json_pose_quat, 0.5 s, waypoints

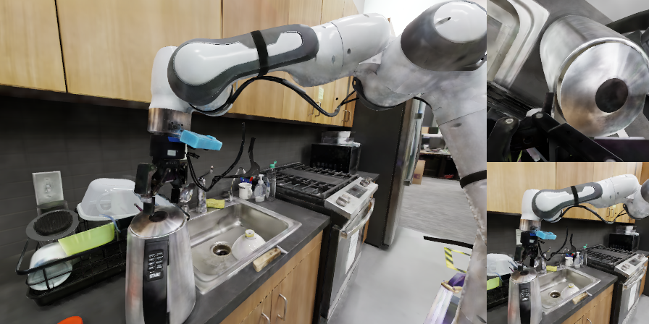R 484 452 376, -5 12 -99, -66 74 13, 89. Camera 60 539 558, 79 -58 -17, -59 -81 3
{"arm": {"position": [0.484, 0.452, 0.376], "rotation": [0.005, 0.352, -0.934, -0.065], "gripper": 0.089}}

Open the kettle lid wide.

{"arm": {"position": [0.479, 0.447, 0.385], "rotation": [0.011, 0.355, -0.932, -0.072]}}
